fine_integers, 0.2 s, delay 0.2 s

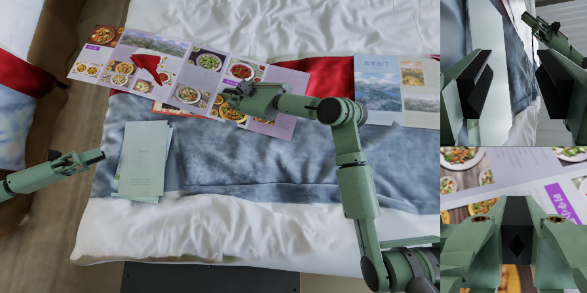R 667 -29 19, 42 65 -64, 84 -54 0, 0. L 458 300 53, 49 -85 -20, -4 -25 97, 34. Camera 302 -70 734, 27 7 -96, 7 -100 -6
66711,-2889,1948,-22182,-12040,-10402,0,45816,30036,5282,17688,3234,4936,3363

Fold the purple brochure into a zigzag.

66601,-2551,1803,-22201,-12088,-10375,0,45912,30197,5152,17621,3200,4869,3436
